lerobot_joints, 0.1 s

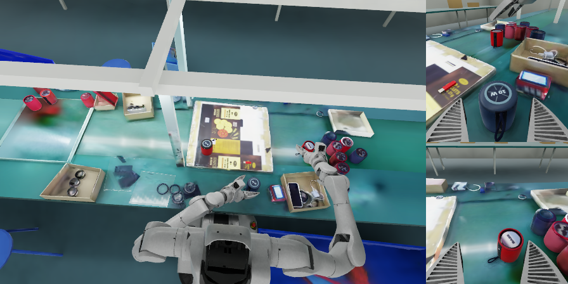R joints -75 -59 11 -106 71 -48 -17, 634 -470 169, 79 -5 -61, -6 -100 1, 114. L joints 75 27 42 -134 -18 52 2, 402 -148 86, 54 -66 -53, -77 -63 0, 114. Camera -106 44 1336, 53 3 -85, 9 -100 2
{"right_j1.pos": -74.8, "right_j2.pos": -59.1, "right_j3.pos": 10.6, "right_j4.pos": -105.6, "right_j5.pos": 71.2, "right_j6.pos": -48.4, "right_j7.pos": -17.2, "right_grip.pos": 95, "left_j1.pos": 75.5, "left_j2.pos": 27.0, "left_j3.pos": 41.7, "left_j4.pos": -134.0, "left_j5.pos": -18.0, "left_j6.pos": 52.4, "left_j7.pos": 2.0, "left_grip.pos": 95}

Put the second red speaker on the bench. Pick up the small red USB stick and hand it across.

{"right_j1.pos": -71.9, "right_j2.pos": -70.8, "right_j3.pos": 5.2, "right_j4.pos": -103.7, "right_j5.pos": 66.2, "right_j6.pos": -49.4, "right_j7.pos": 5.6, "right_grip.pos": 96, "left_j1.pos": 80.7, "left_j2.pos": 30.1, "left_j3.pos": 35.6, "left_j4.pos": -144.3, "left_j5.pos": -20.7, "left_j6.pos": 57.8, "left_j7.pos": 3.2, "left_grip.pos": 96}
